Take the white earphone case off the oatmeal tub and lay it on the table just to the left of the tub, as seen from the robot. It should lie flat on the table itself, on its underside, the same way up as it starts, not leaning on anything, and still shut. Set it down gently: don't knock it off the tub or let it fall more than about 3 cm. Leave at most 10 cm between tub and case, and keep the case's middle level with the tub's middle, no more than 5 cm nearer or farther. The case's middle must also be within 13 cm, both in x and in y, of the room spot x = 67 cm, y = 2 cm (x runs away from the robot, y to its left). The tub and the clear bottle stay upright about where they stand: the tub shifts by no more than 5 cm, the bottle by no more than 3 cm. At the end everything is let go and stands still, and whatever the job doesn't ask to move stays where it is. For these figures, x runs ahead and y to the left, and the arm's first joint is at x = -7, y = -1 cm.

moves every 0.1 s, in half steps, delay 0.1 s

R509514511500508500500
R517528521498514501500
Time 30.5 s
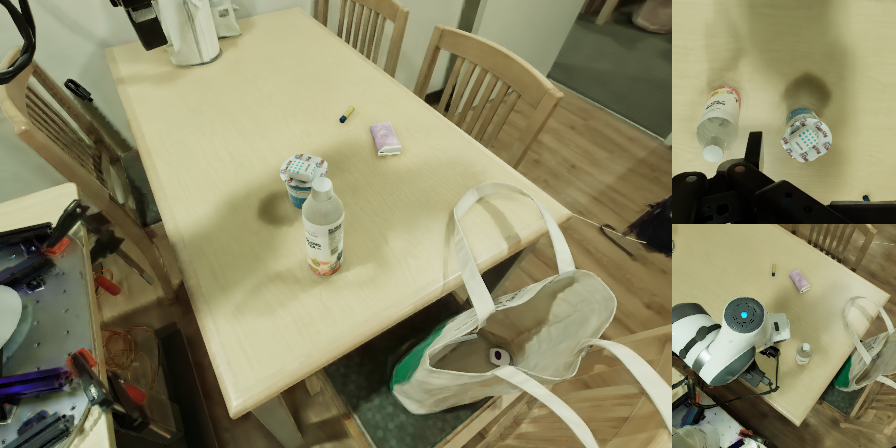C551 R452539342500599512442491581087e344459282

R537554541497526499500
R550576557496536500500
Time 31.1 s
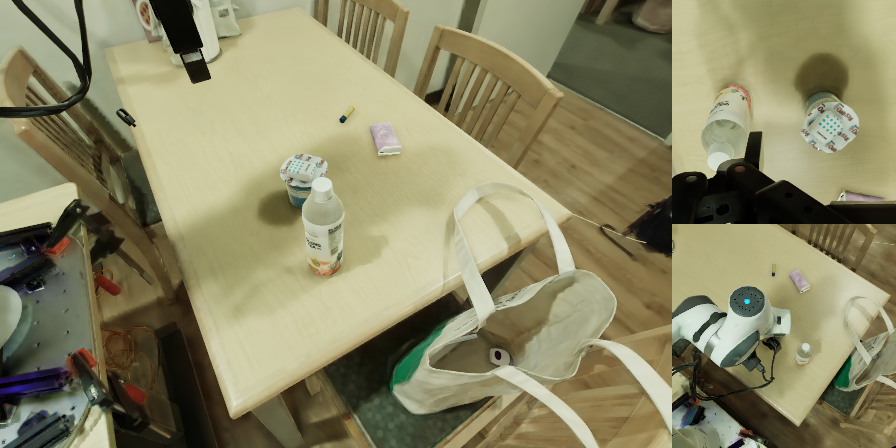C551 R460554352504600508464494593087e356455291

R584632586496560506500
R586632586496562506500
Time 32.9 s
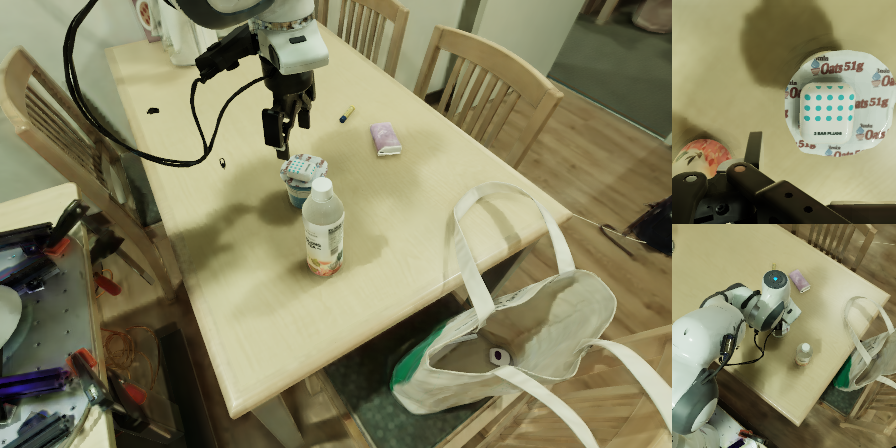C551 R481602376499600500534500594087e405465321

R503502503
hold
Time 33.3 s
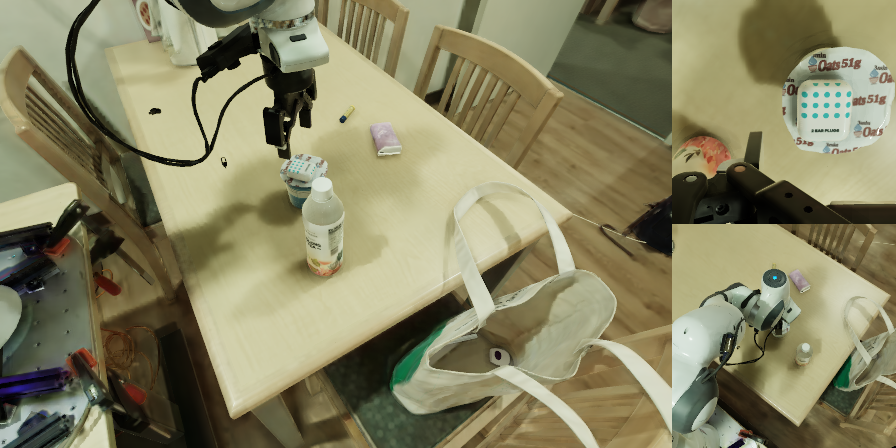C551 R482602377499600500534500594087e405465322

hold
hold
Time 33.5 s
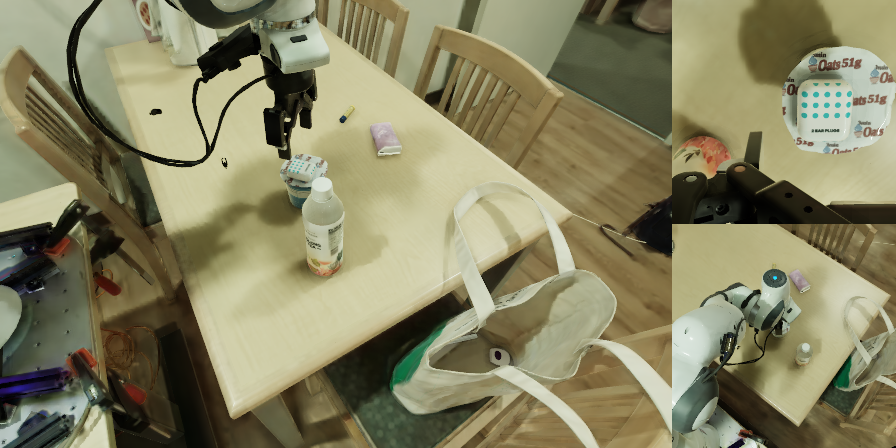C551 R482602377499600500534500594087e405465322

hold
R501516502
R503532503
R503550503
R503562503
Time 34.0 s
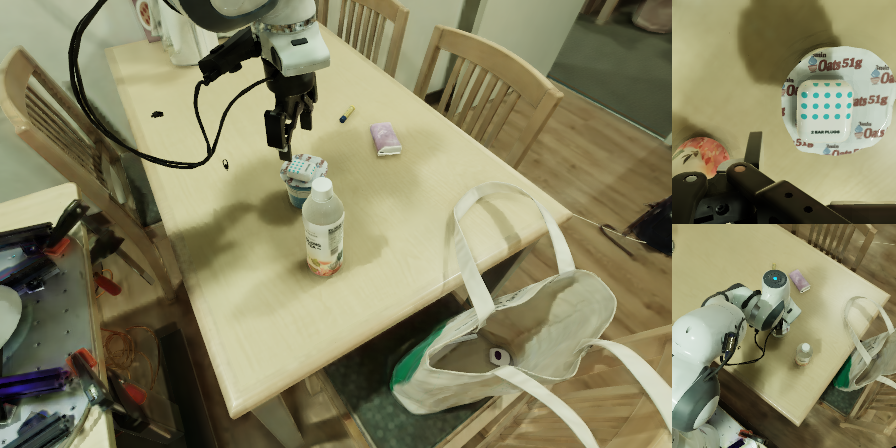C551 R482604377500600500534500594087e406466322

R503562503
R503558503
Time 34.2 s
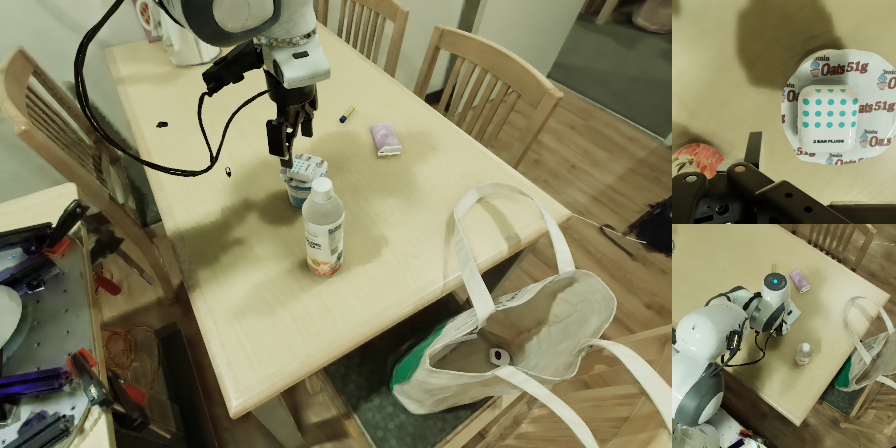C551 R482608377499600500534500594087e409468324

R503546503
R503536503
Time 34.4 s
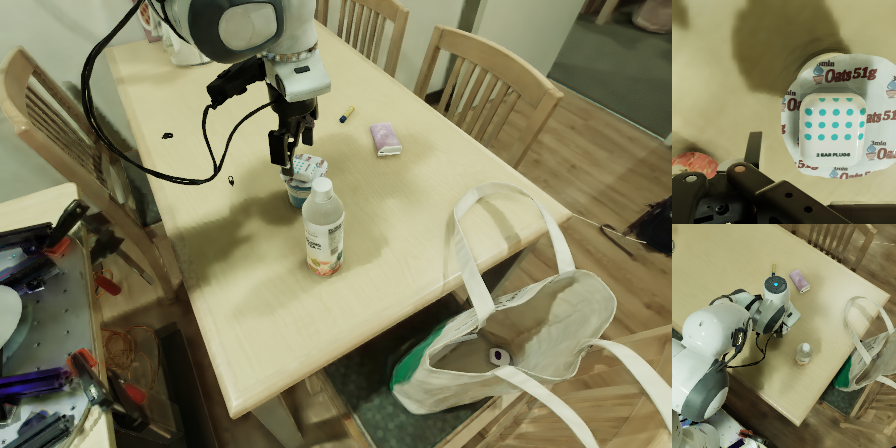C551 R482613377499600500534500594087e411470325

R503524503
R503516503
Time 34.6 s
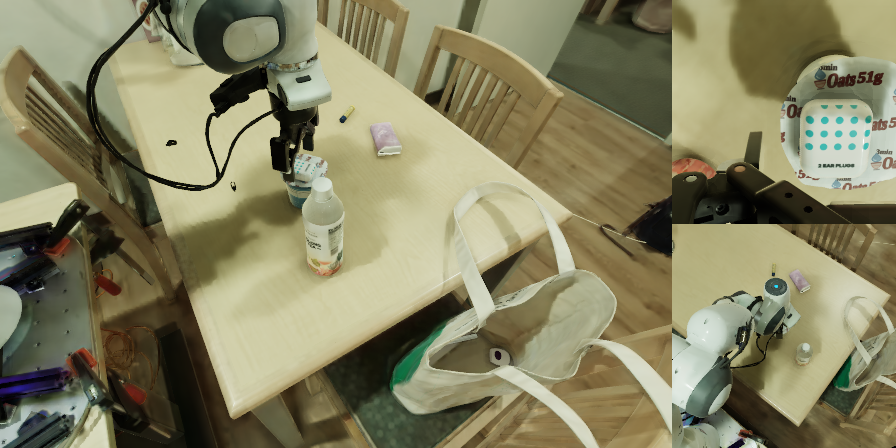C551 R482616377499600500534501594087e413471326

R503508501
R503504501
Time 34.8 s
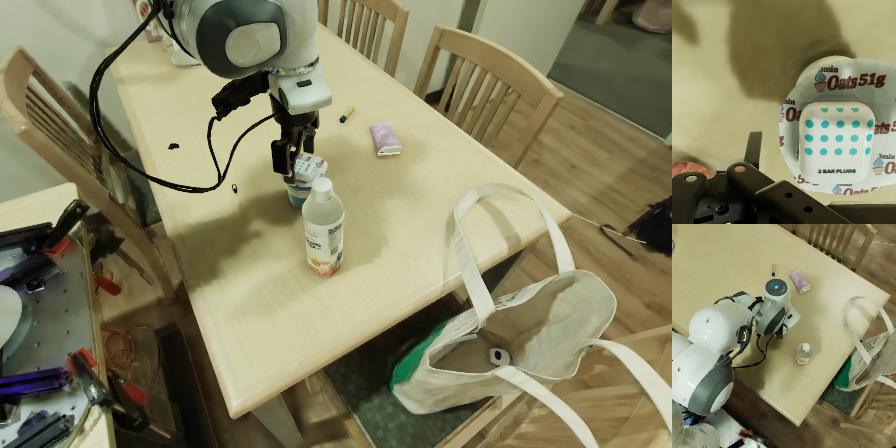C551 R482617377499600500534501594087e413472327

hold
hold
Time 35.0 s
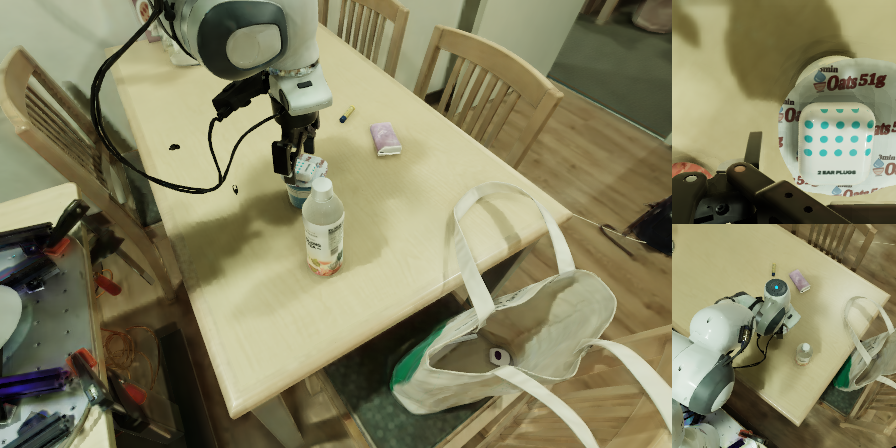C551 R482618377499600500534501594087e414472327

R500500500499500498460
R500500500499500498460
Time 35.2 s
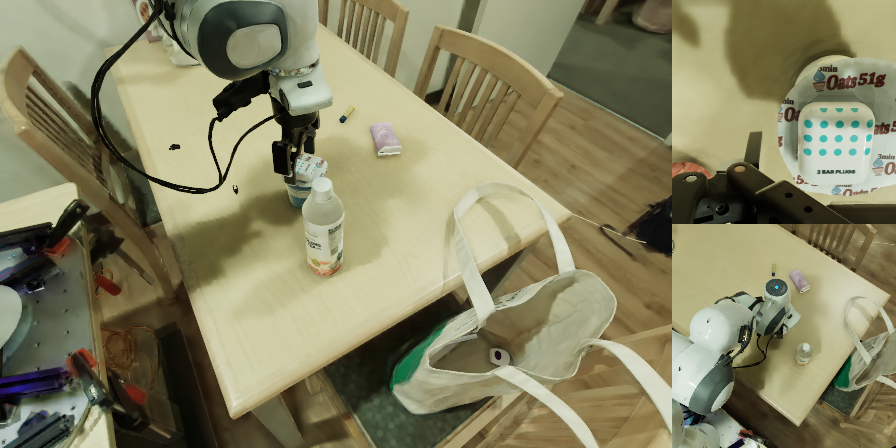C551 R483618377499600500534501594087e414472327

R500502500500500500460
R499502498500500500460
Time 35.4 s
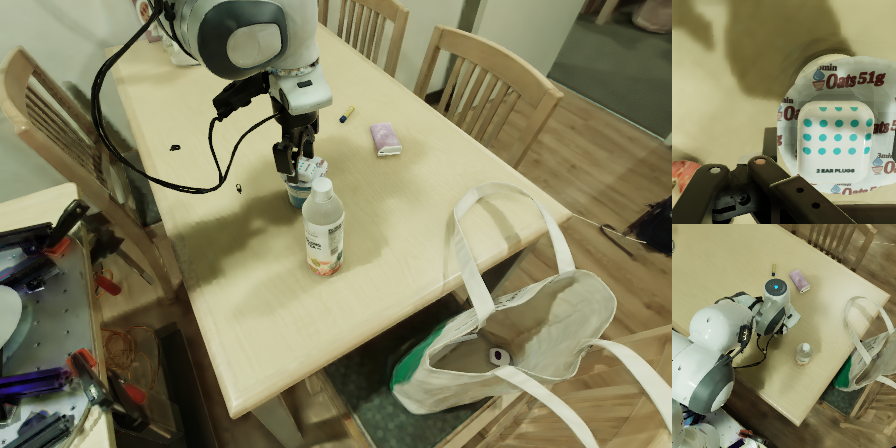C551 R483618377500600499534501594063e413472327

R499502498500500500460
R499500498502500499460
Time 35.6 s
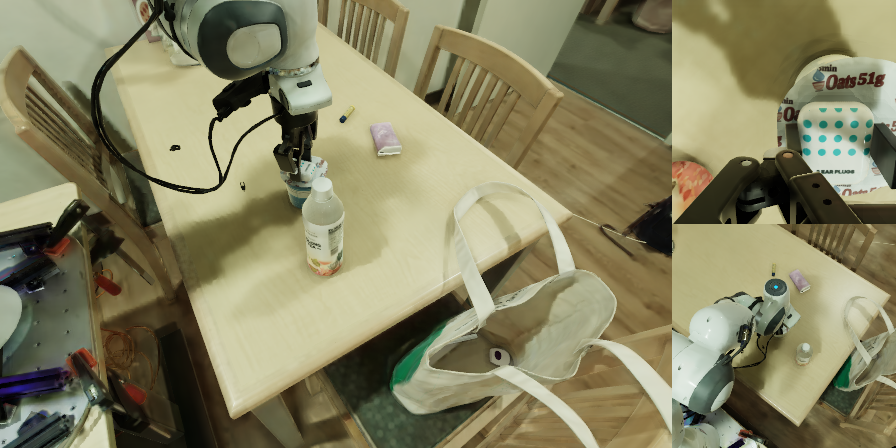C551 R483618377500600499534501594045e413472327

R499500498502500499460
R497500499500500500460
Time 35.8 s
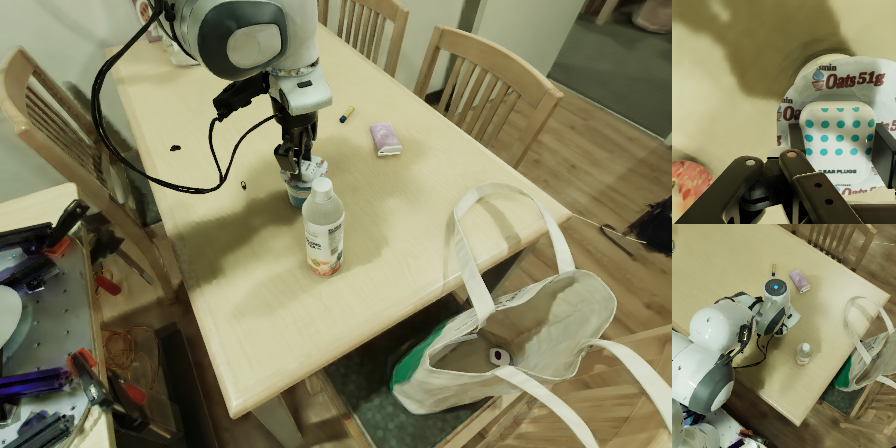C551 R483618377500600500534500594044e414472327

R497500497500500500460
R497500497
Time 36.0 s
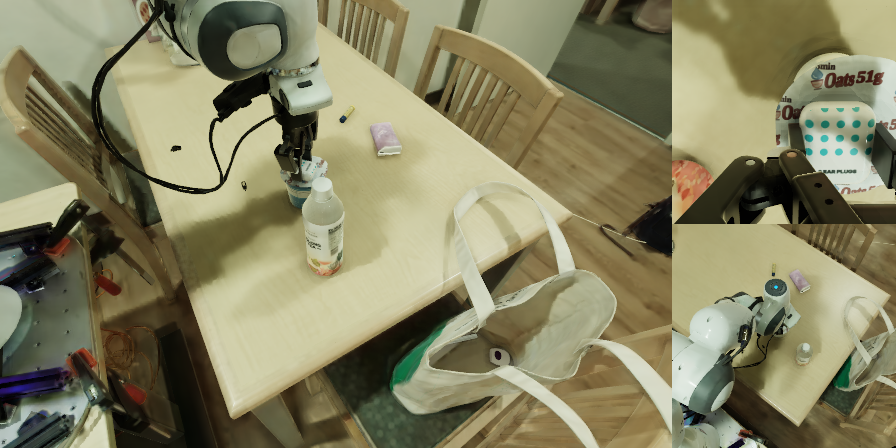C551 R483618378500600500534500594044e413472327

R497500497
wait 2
R497492497
R497482497
R497468497
R497454497
R497448497
R494444496
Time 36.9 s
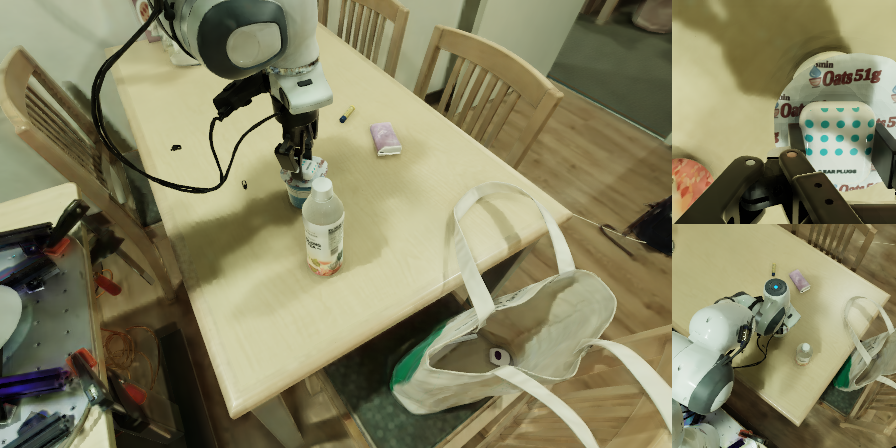C551 R484617378501600500534500594044e413472327

R491452495
R489462494
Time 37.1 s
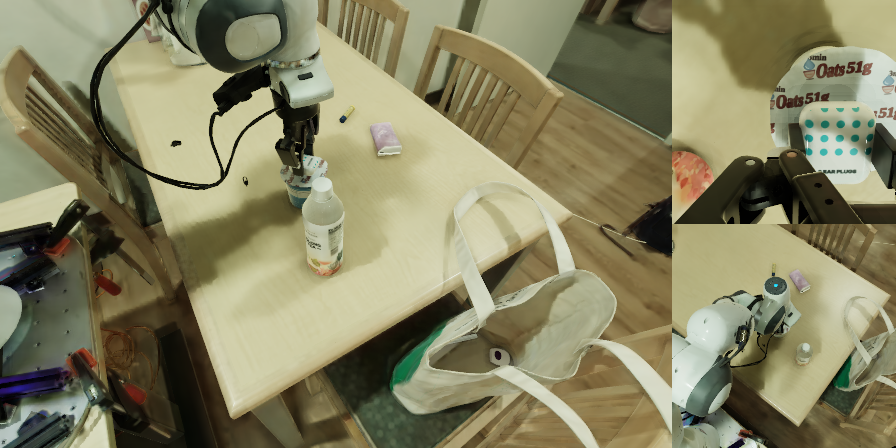C551 R484614378501600500534499594044e412471326

R486472493
R486478493
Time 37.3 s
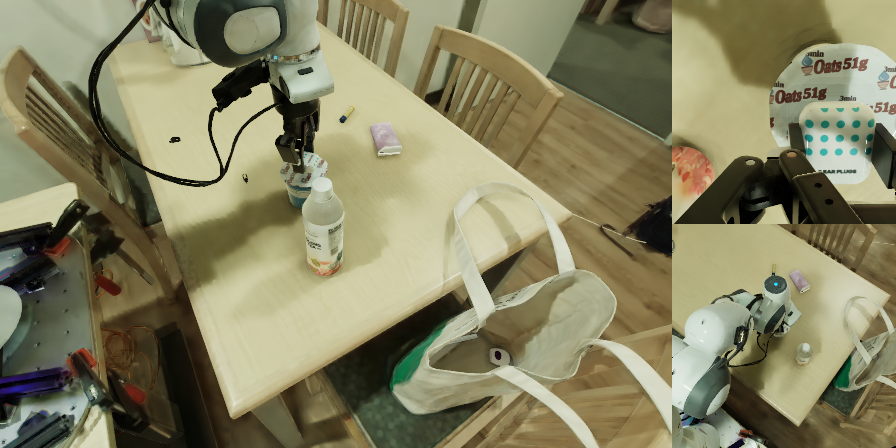C551 R484613378502600500534499594044e411470326

R486478493
R490478496
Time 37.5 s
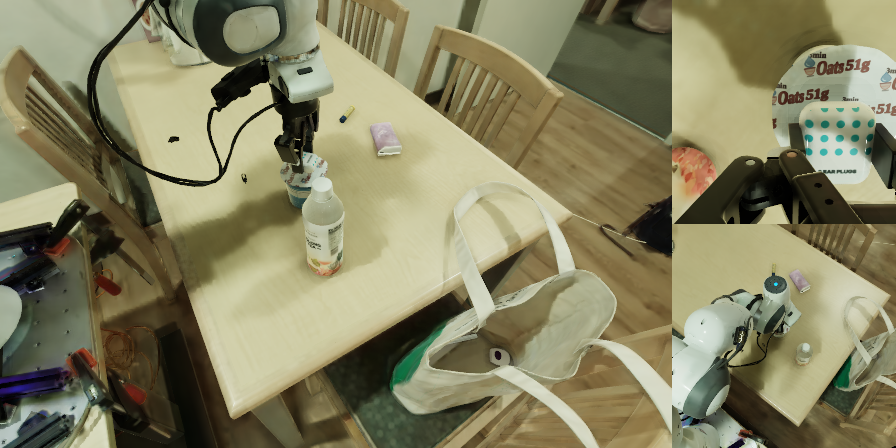C551 R484613378501600500534500594044e411470326

R492482497
R494490500
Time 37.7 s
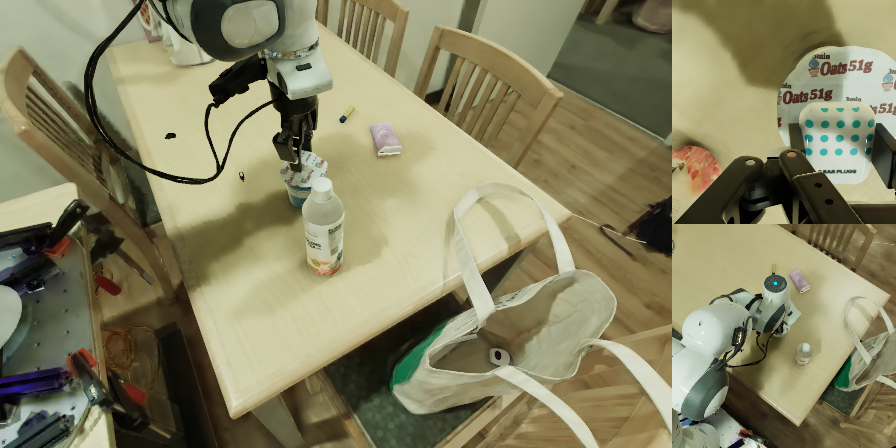C551 R483611377501600499534501594044e410469325

R494498502
R497504503
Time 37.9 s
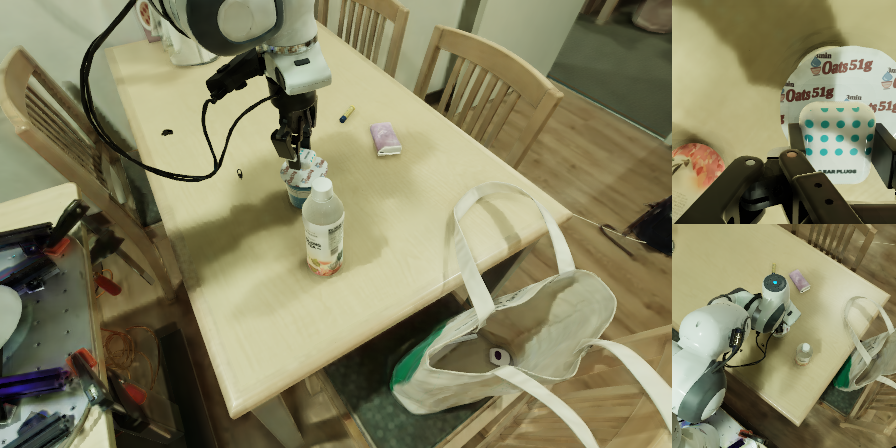C551 R483610377501600499534501594044e409468325

R500506504
R500504506
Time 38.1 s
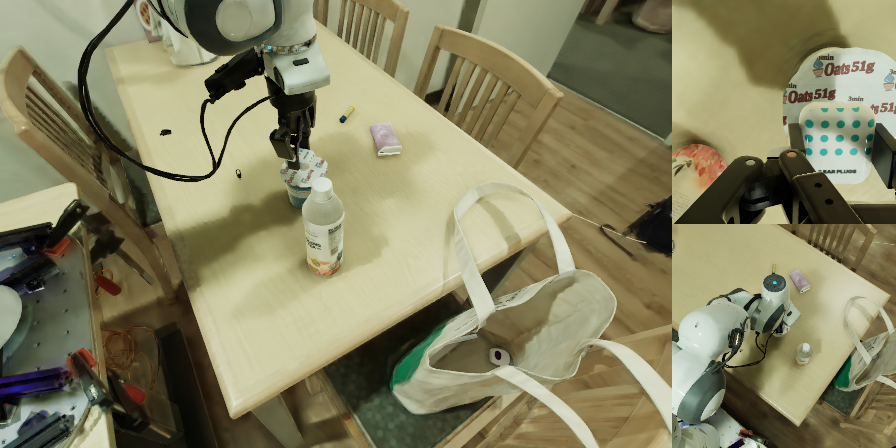C551 R482610377500600499534501594044e409468325

R502504506
R502504506
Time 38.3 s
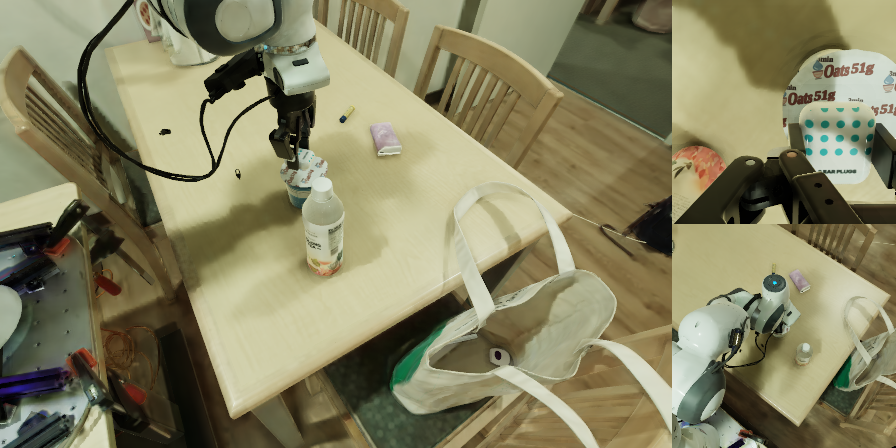C551 R482610377500600499534501594044e409468325

R503504503
R505504502
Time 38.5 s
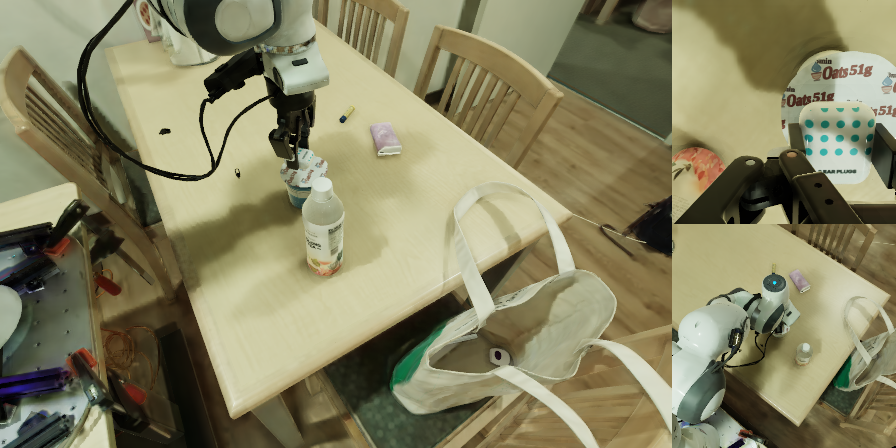C551 R482610377500600499534501594044e409468325

R505504502
R505504502
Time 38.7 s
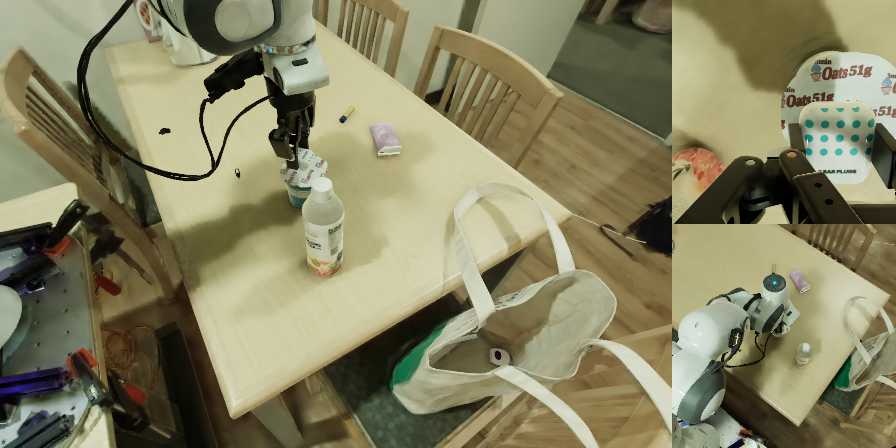C551 R482610377500600500534500594044e409468325

R505504502
R505504502
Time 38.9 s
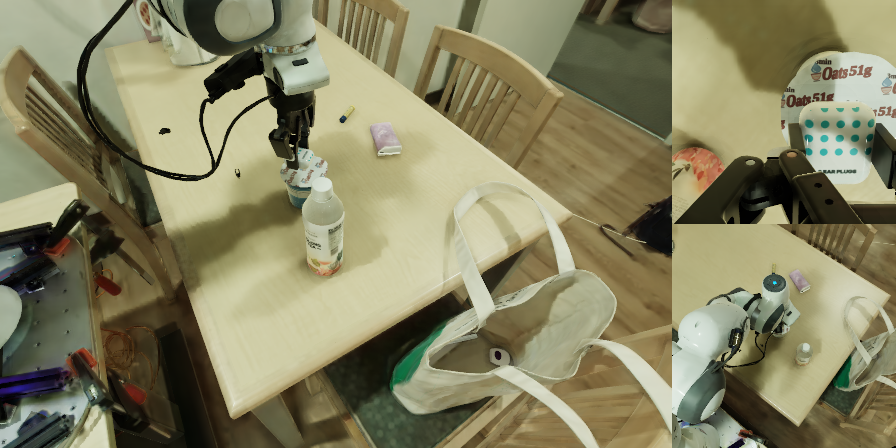C551 R482610377500600500534500594044e409468325

R505504502
R505504502
R505504502
R505504502
R505502502
R504502500
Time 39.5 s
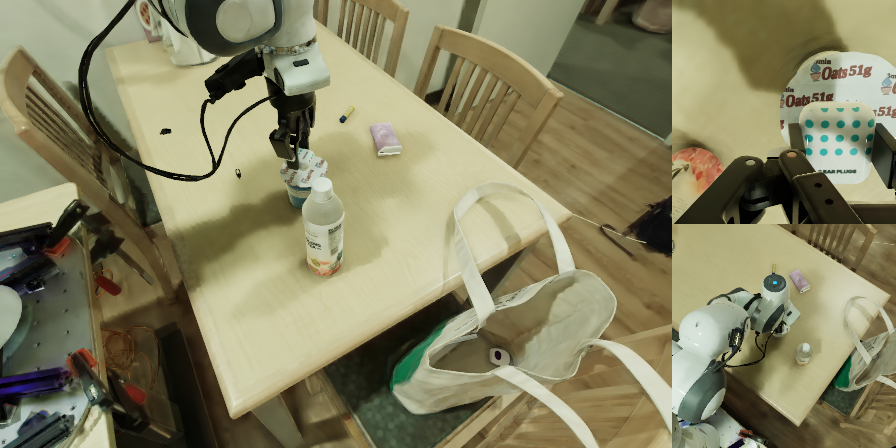C551 R482610377500600500534501594044e409468325

hold
hold
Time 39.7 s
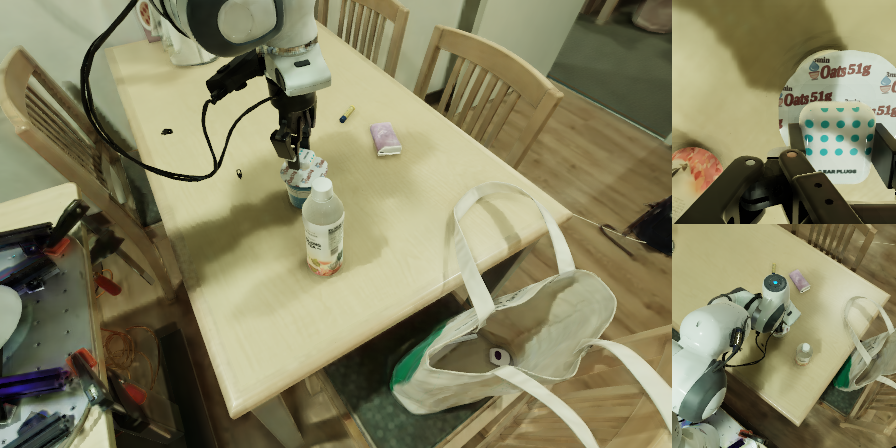C551 R483610377500600500534500594044e410469325

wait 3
R484498504498496496490
R468496507498492490490
R442496511495486483490
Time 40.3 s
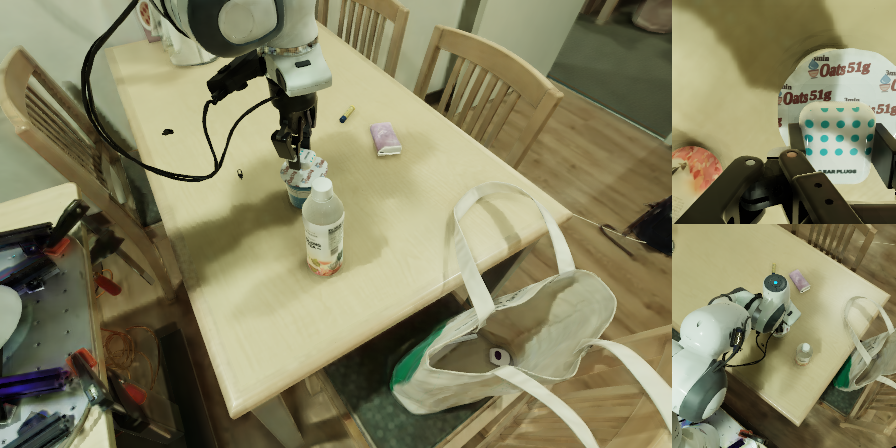C551 R483610378500600500533500594044e410469325

R418496511491482478490
R399496508490482472490
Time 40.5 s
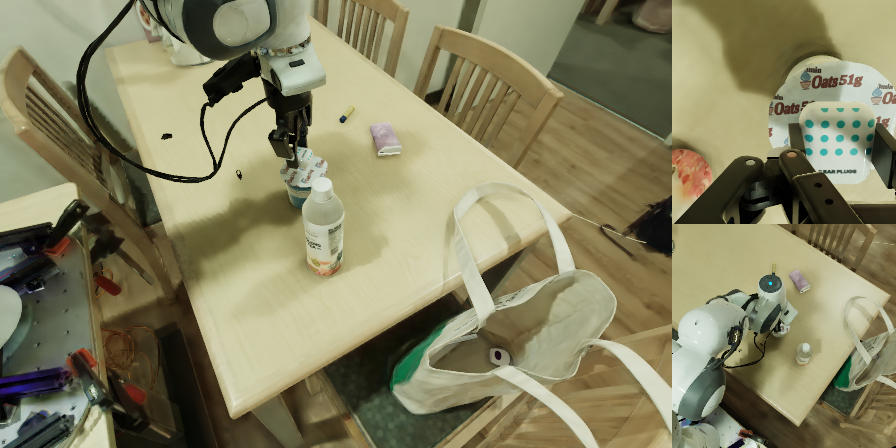C551 R480612380504600500529499596044e409469326

R389492505489482470490
R413486495494486476490
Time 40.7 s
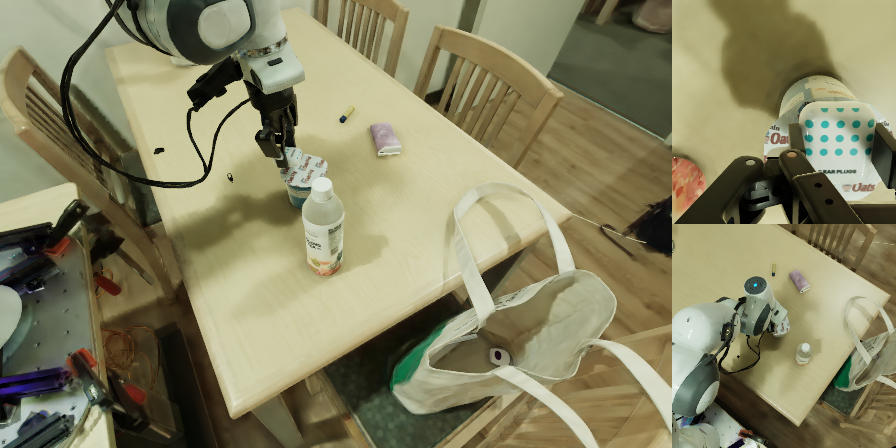C551 R474613382510599498524500597044e406468328

R421500492494486476490
R433516489495484474490
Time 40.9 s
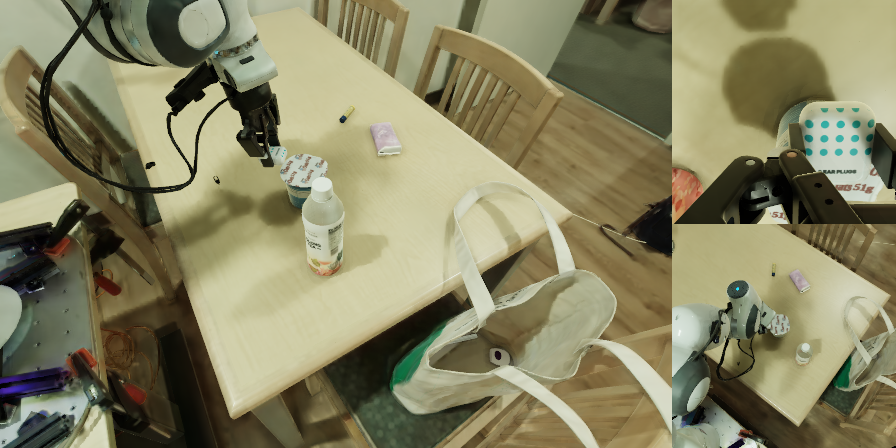C551 R467614384516599496519500598044e402466329

R450544489496484469490
R458568492498482470490
